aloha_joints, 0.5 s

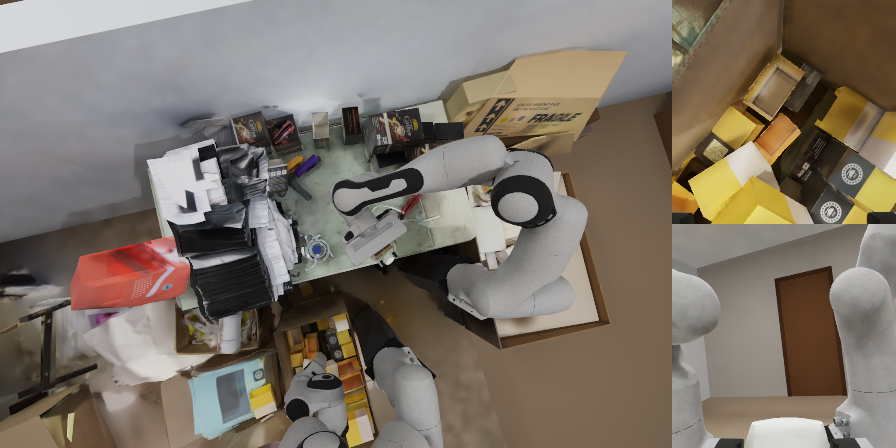R joints -42 49 55 -117 12 68 -86, 309 -55 229, -98 21 3, 21 97 -11, 37. L joints 48 31 0 -161 -2 192 92, 213 450 -22, -1 0 -100, 5 -100 0, 74. Camera 448 41 1137, 6 -7 -100, -74 -68 1
[0.838, 0.533, -0.005, -2.817, -0.035, 3.345, 1.600, 0.95, -0.737, 0.853, 0.952, -2.048, 0.210, 1.182, -1.495, 0.48]

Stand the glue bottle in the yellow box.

[0.838, 0.533, -0.005, -2.817, -0.035, 3.345, 1.600, 0.94, -0.665, 0.999, 0.869, -1.955, 0.101, 1.220, -1.538, 0.44]
